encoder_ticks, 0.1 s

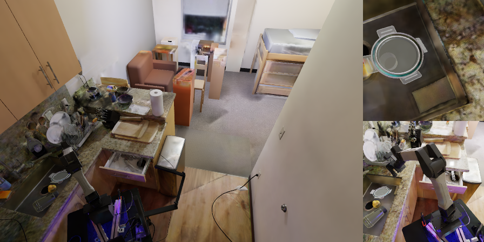R joints 16 118 88 -25 -16 -13, 459 167 143, 45 40 -80, 57 -82 -9, 74. Camera -786 -352 1499, 67 -29 -68, -40 -92 0
2227,3390,3046,1761,1871,1904,74

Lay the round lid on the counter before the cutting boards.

2246,3506,3129,1759,1826,1853,74
